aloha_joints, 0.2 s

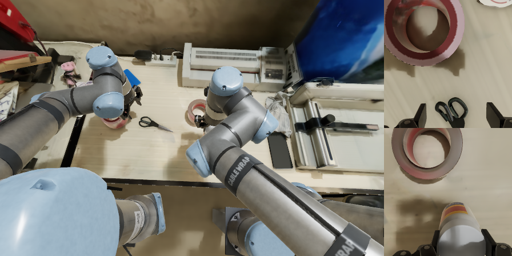R joints -47 -81 -129 -60 90 43, 365 -90 126, 0 1 -100, 0 -100 -1, 53. L joints -73 -91 -126 -53 90 -50, 442 247 89, 0 0 -100, 92 -39 0, 74. Camera 101 -28 766, 38 2 -92, 7 -100 1
[-1.276, -1.595, -2.194, -0.927, 1.571, -0.873, 0.84, -0.818, -1.415, -2.251, -1.042, 1.575, 0.746, 0.60]

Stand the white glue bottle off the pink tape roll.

[-1.276, -1.595, -2.194, -0.926, 1.571, -0.873, 0.85, -0.818, -1.431, -2.264, -1.016, 1.575, 0.746, 0.14]
